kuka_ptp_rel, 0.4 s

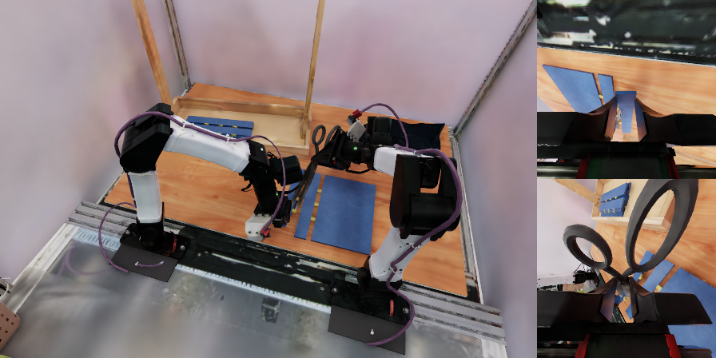R joints 12 91 52 -1 -48 23, 334 -96 132, 35 84 -42, 39 -54 -74, 25. L joints -64 100 67 -45 16 116, 147 -32 47, -18 -29 -94, -2 96 -29, 36. Camera -325 -133 810, 61 18 -77, 28 -96 0

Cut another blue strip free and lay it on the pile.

R: PTP_REL {A1 0.52, A2 -1.55, A3 -1.23, A4 0.04, A5 0.42, A6 0.50}
R: GRIP(0.0)
L: PTP_REL {A1 0.10, A2 -0.10, A3 -0.02, A4 -0.26, A5 0.08, A6 0.04}
L: GRIP(20.0)
